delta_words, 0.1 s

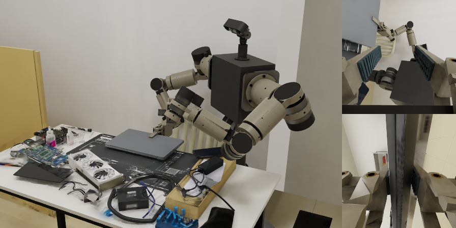R -97 810 1851, -48 1 -88, 0 100 1, 20. L 0 566 1577, -2 29 96, 5 -96 29, 54. Camera 831, 0 34 94, 100 0 0

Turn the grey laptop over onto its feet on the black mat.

R left 1 down 6 away 2 cw 1 close 20 L right 3 down 11 away 7 tipnear 1 tipleft 3 close 8
